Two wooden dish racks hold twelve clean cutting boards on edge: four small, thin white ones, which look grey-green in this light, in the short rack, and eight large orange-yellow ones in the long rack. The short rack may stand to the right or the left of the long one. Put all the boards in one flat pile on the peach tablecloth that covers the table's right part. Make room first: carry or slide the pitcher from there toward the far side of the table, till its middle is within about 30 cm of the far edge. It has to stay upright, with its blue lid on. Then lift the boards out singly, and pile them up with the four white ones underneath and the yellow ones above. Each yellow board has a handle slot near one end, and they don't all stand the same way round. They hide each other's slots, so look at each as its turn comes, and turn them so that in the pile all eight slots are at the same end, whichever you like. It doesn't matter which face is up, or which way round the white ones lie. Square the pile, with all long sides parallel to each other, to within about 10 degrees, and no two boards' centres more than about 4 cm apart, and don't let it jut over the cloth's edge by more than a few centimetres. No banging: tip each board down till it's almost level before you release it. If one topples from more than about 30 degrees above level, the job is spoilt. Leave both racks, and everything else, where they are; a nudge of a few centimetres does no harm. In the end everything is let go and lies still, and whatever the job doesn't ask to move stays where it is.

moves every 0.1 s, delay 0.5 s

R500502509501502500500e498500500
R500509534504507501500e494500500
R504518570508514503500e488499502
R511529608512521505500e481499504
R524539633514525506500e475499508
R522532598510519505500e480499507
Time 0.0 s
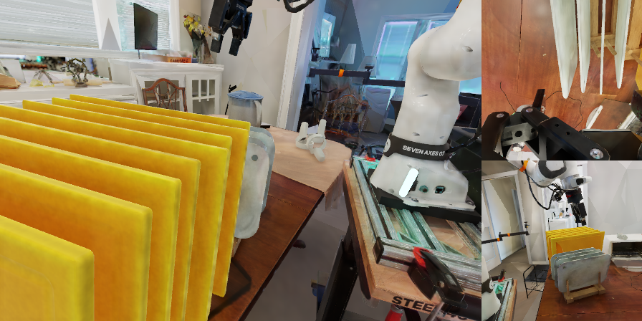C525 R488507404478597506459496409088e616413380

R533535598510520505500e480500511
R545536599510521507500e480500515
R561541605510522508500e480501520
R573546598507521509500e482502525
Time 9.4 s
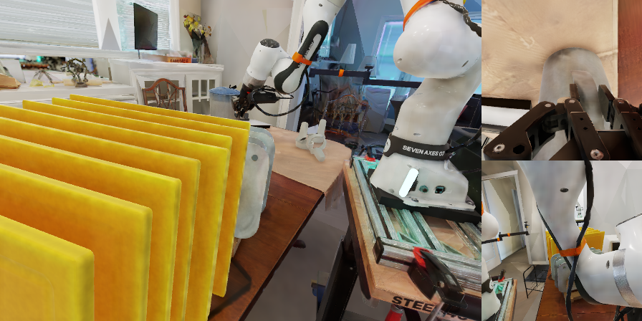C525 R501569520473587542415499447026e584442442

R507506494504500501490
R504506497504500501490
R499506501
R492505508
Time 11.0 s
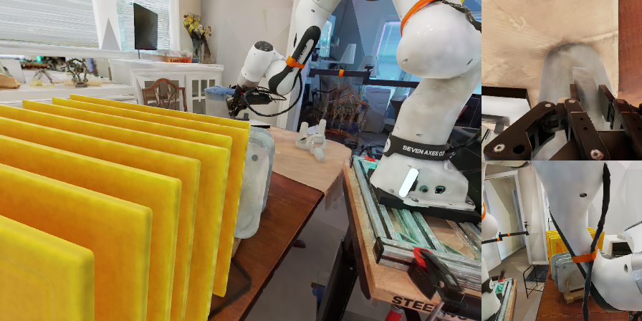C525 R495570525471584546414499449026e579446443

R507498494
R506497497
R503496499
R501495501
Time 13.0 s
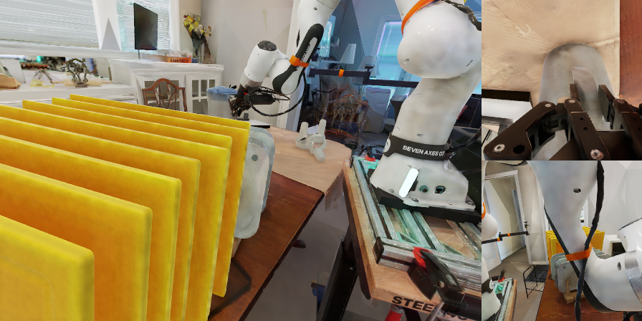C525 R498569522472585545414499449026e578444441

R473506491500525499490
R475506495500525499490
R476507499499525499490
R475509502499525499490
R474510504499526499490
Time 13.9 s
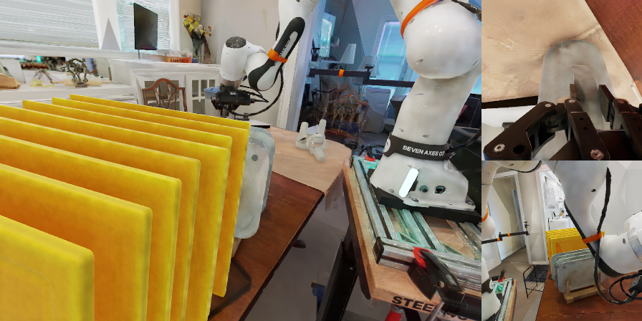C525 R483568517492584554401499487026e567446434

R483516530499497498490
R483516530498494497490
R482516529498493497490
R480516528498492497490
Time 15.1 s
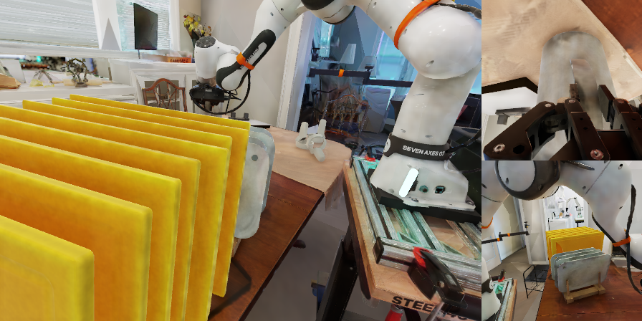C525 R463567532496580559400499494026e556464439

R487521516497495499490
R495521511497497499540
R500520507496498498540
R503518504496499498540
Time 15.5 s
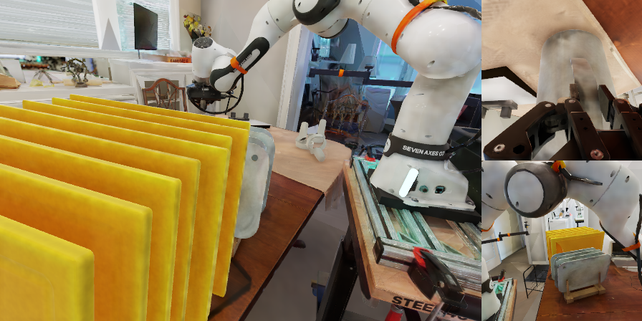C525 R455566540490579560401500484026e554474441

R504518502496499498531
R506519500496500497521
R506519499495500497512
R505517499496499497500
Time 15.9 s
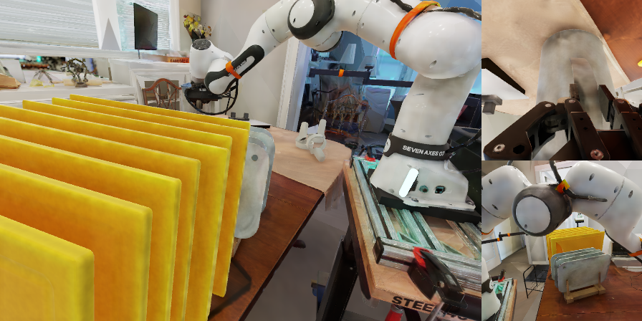C525 R451567543487579560402499480035e553482442

R503511501497499498500
R502505502
hold
hold
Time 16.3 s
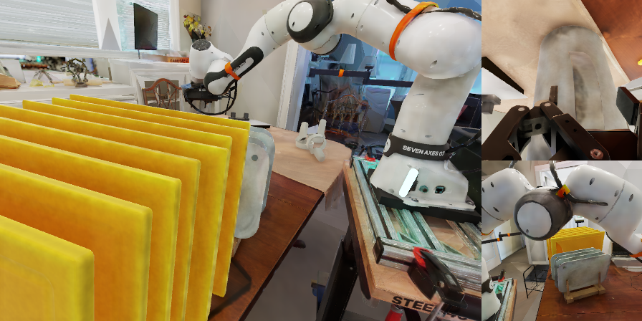C525 R451569544488579559402499481066e553484442

R500498499
R500499498
hold
R503488490
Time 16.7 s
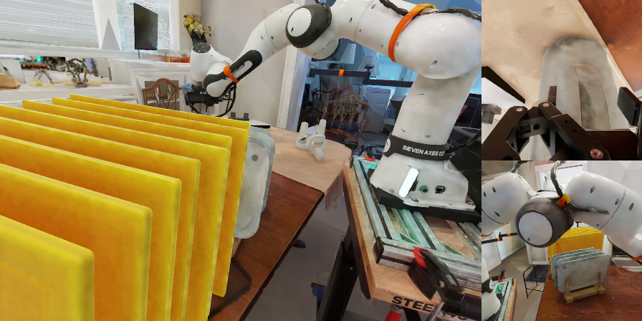C525 R452572544488581557402500480066e553487443

R505475481
R508455470497500499500
R511438461495501499500
R516427457492502498472
R522424455490502497472
R524446466493501496474
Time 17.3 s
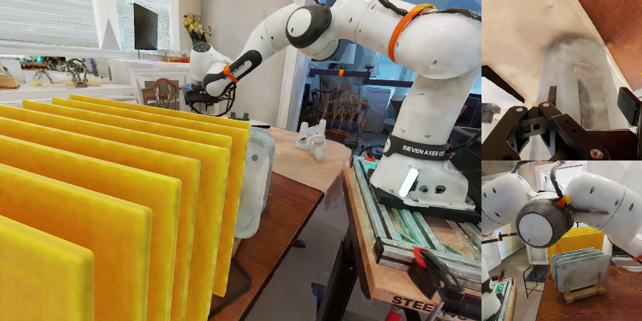C525 R451571543488581557402500479066e553484442

R523471477496500497485
R521493487498500497495
R517505492
R514506495
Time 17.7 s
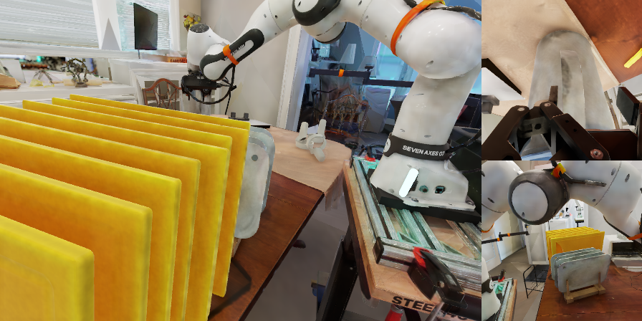C525 R449555536487584553402498479059e555472441

R511502496
R508498497
R505497497
R502498497
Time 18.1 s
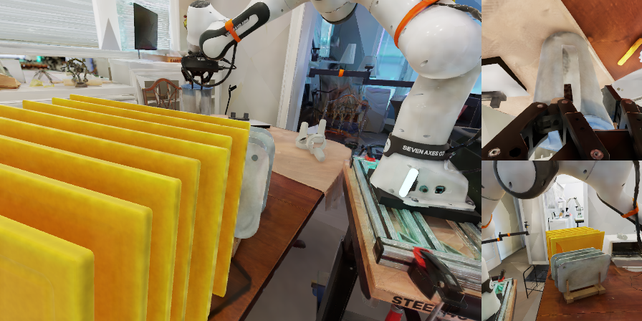C525 R452544530489586549402500479038e559460438

hold
R498501500
R498502501
R498502502
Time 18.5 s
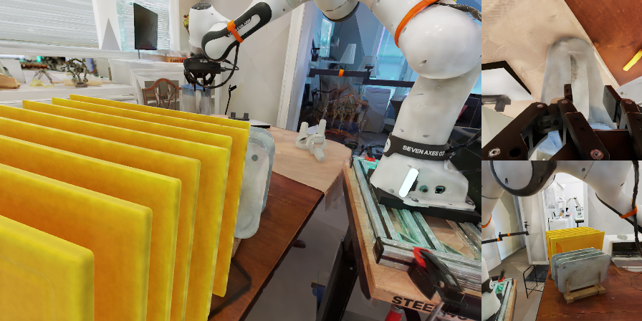C525 R455545529491587549402501480038e560459438

R498501503
R498501503
R498501503
R498501502
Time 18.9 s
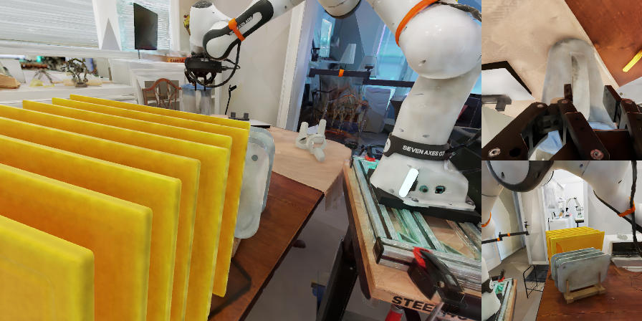C525 R455544528490587549402501479038e560457438

R498501502
R498501502
R498501502
R498501501
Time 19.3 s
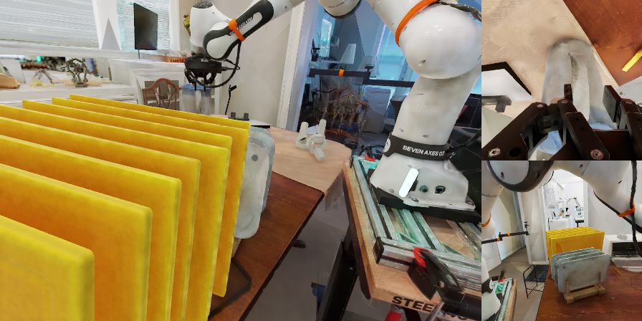C525 R455544528490587548402500480038e560457438

R498500501
R498500501
R497500498e498501499
R497497491499497498500e499496496
R498493479498494496500e500487491
R501487465496490494500e503477484
R506481450494486491500e507464477
R516474436492483488500e513451468
R527470425491480485500e519441461
R539468415490478483500e526435454
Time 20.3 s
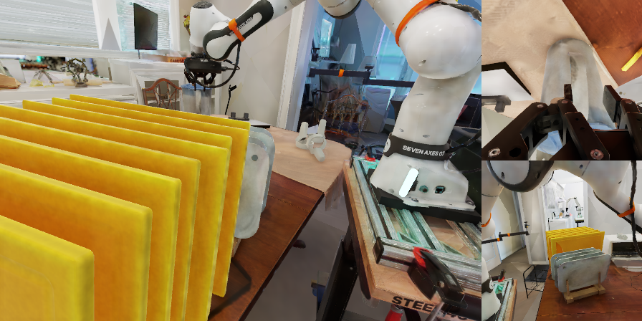C525 R454544527490587548402500479038e560456437

R551469407489477482500e533432448
R562470400488475483500e541431442
R572473397487474484500e549433438
R581475395486474485500e556436435
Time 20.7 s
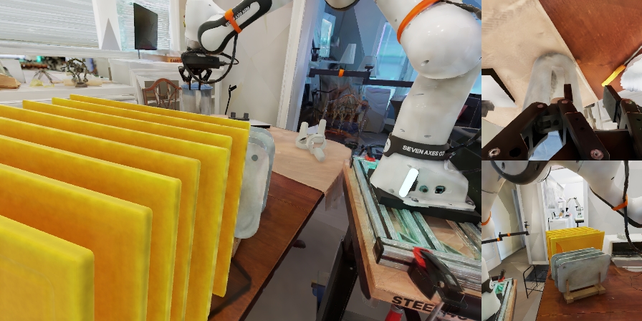C525 R450540512487591540407503464038e561449431

R569482423490481488500e546453450
R572485423490481490500e551458450
R575488418488479492500e556462448
R582491408485476493500e564465444
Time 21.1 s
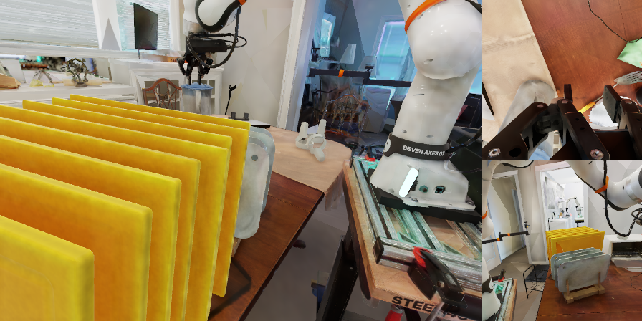C525 R456533490490595528417508445038e565436421

R586490402483475495500e571468442
R586491403483476498500e576474444
R584493409484477500500e578480447
R580497417485478502500e576487452
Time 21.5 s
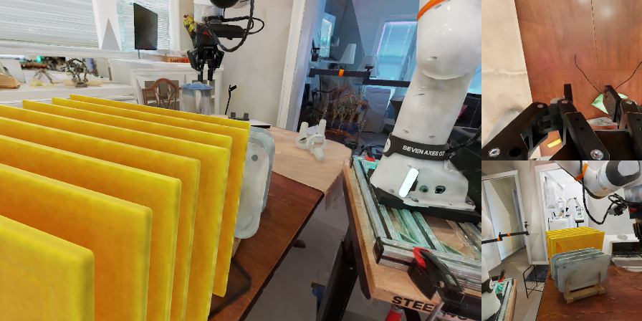C525 R471527466494599515429507429038e577423407

R573499425486480504500e571493458
R565501434488482505500e565497464
R555501444490485505500e557501470
R546501455492487504500e547502476
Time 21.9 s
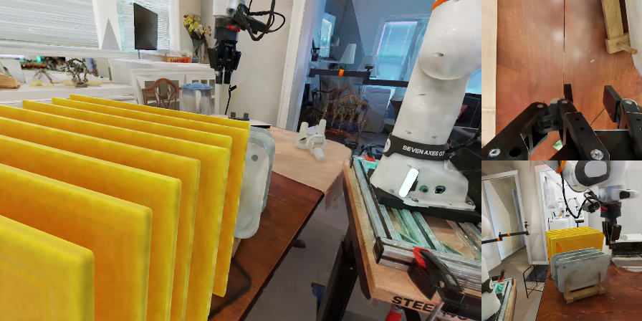C525 R491526437495600494448493415038e594415392

R535500467494490503500e536503482
R525499478496493501500e525503487
R518498485498494500500
R513498489498495500500
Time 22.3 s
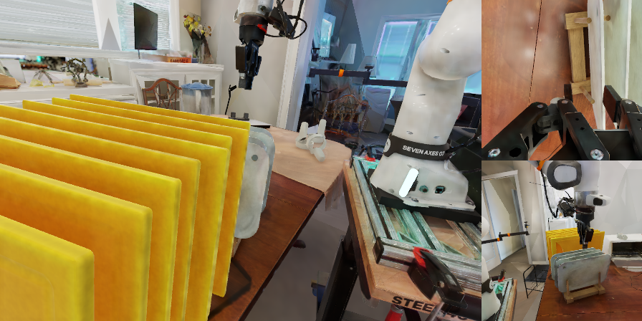C525 R506526418492598480463479410038e609413383

R511498490498496500500
R511498491498496499500
R511498491499496499500
R510498493499497500500
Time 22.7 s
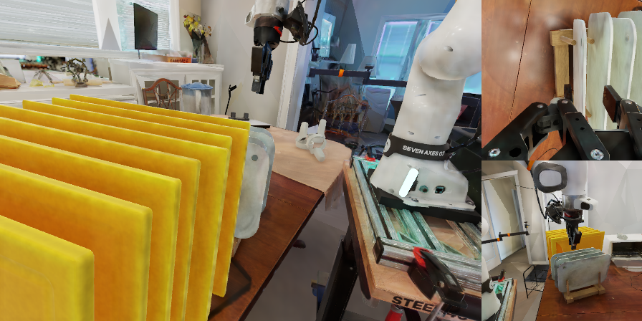C525 R512527412491597476467475409038e616413380

R507498495
R504499497
R502499499
hold
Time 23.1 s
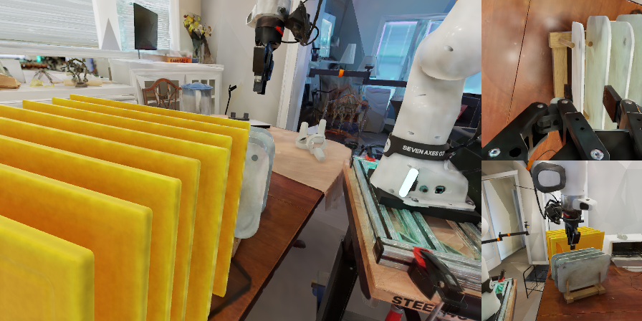C525 R513527411491597475469474409038e617413379

hold
hold
hold
hold
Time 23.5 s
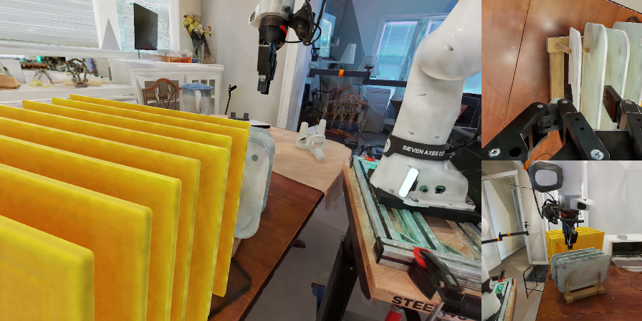C525 R515526410492596475471473408038e619413378

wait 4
R484506502500499499500
R470511504
R461513506
R451518508
R447522510
R447523509501500500500
R448527508
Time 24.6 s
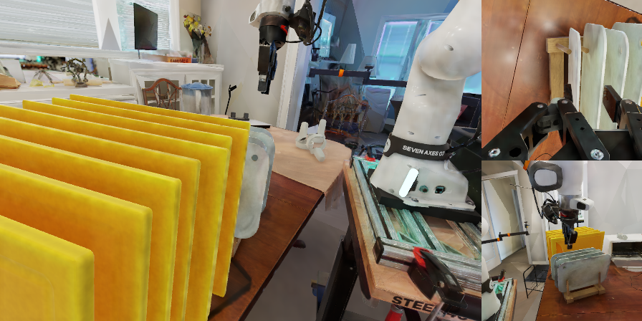C525 R515526409492596474471473408038e618413379

R448530506
R458525505
R467532501
R474538497
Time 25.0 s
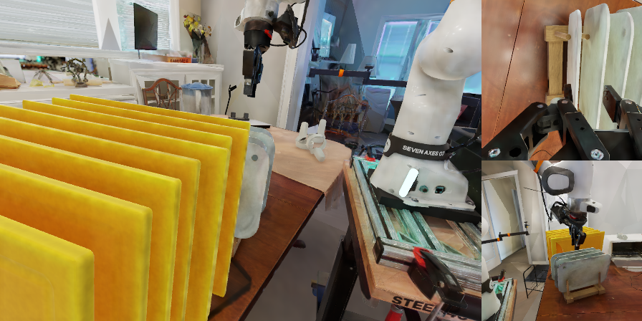C525 R503531411493596474473473408038e605413385

R480538495
R483542492
R486544490
R488539492
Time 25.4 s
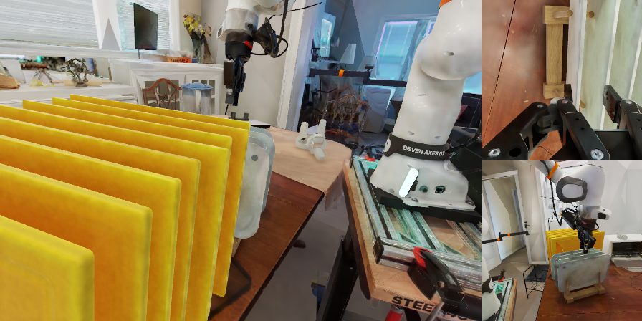C525 R493538412494596473474473407038e593415391

R491534493
R493525496
R494517498
R494509499
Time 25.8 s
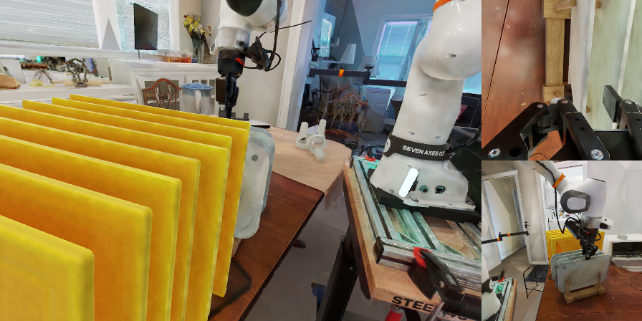C525 R490548410494596474473473407038e586417394

R494504500
R494502500502500502462
R495502500502500502462
R495502500502500502464
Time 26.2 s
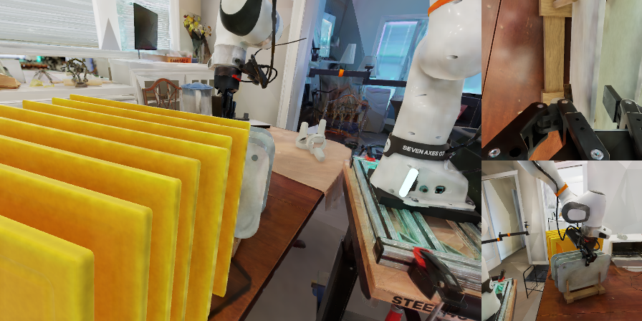C525 R489557408495596473472473408038e579419396

R496503500501500501475
R498503500501501500485
R500503501501501500494
R500503501501501500493
